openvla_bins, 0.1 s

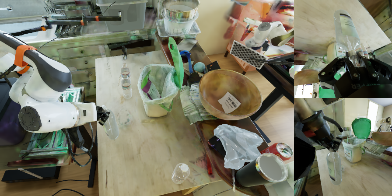R -193 63 753, 34 3 94, -74 -60 29, 31. Camera 880, 0 -60 -80

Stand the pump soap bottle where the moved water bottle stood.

128 129 130 128 128 128 0
